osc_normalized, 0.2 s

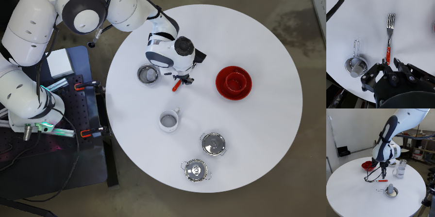R 561 66 55, 0 0 -100, 69 -73 0, 32. Camera 399 -397 1415, 5 25 -97, 98 -19 0

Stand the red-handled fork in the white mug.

[0.001, 0.001, -0.041, 0.000, 0.000, 0.000, 0.26]
